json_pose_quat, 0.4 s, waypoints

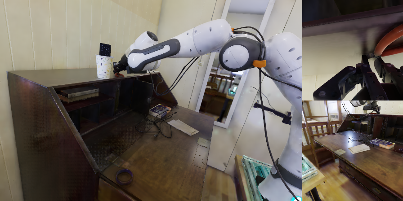R 905 -204 263, 71 -25 -66, 33 94 -1, 18. Camera 366 587 421, 31 -90 -32, -91 -38 17
{"arm": {"position": [0.905, -0.204, 0.263], "rotation": [0.407, 0.151, 0.898, -0.073], "gripper": 0.018}}

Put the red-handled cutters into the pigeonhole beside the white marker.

{"arm": {"position": [0.896, -0.204, 0.263], "rotation": [0.404, 0.007, 0.915, -0.004], "gripper": 0.000}}
